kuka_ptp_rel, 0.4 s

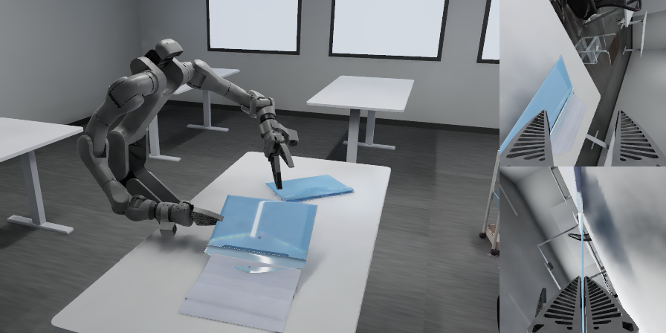R joints -100 5 22 -107 116 -38 21, 370 -306 93, 100 6 1, -1 42 -91, 5. L joints -8 28 69 -110 -155 -23 46, 581 -214 253, 47 -68 -56, 41 -39 82, 118. Camera 982 -1666 838, -32 88 -34, 94 34 0

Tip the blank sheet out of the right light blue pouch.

R: PTP_REL {A1 -1.17, A2 -0.57, A3 -2.64, A4 -1.00, A5 0.42, A6 2.53, A7 0.95}
R: GRIP(0.0)
L: GRIP(120.0)
